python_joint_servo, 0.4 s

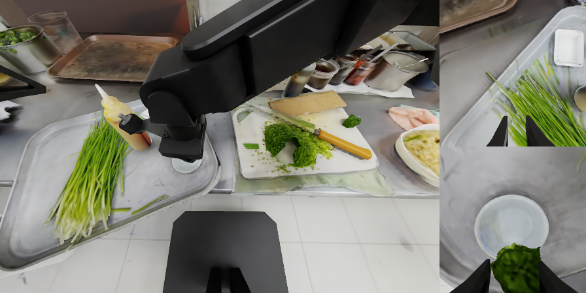R joints -98 -1 104 -116 -100 -27 69, 368 94 59, 1 5 -100, 100 -4 1, 39. L joints 114 -98 -106 119 91 -4 -57, 456 395 163, 60 -27 -75, -43 -90 -1, 15. Torso joints 120. Base. Camera 218 27 340, 50 0 -86, 0 -100 0
right.servo_j([-1.718, -0.014, 1.811, -2.023, -1.738, -0.468, 1.206])
right.gripper.move(0.039)
left.servo_j([1.993, -1.718, -1.854, 2.076, 1.582, -0.074, -0.997])
left.gripper.move(0.015)
torso.move(0.120)
base.move(0.000, 0.000, 0.000)

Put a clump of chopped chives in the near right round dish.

right.servo_j([-1.709, -0.035, 1.811, -1.989, -1.738, -0.457, 1.206])
right.gripper.move(0.037)
left.gripper.move(0.016)
